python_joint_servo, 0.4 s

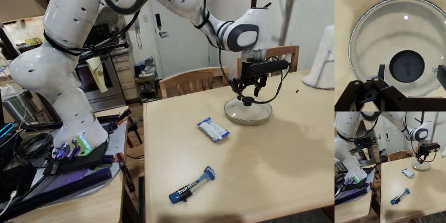R joints -5 48 8 -83 -8 130 -84, 717 9 92, -1 0 -100, -100 0 1, 76. Camera 304 -588 494, 6 84 -54, 97 -17 -16
arm.servo_j([-0.094, 0.830, 0.138, -1.452, -0.133, 2.265, -1.464])
arm.gripper.move(0.076)

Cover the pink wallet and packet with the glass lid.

arm.servo_j([-0.089, 0.880, 0.132, -1.424, -0.135, 2.298, -1.457])
arm.gripper.move(0.072)
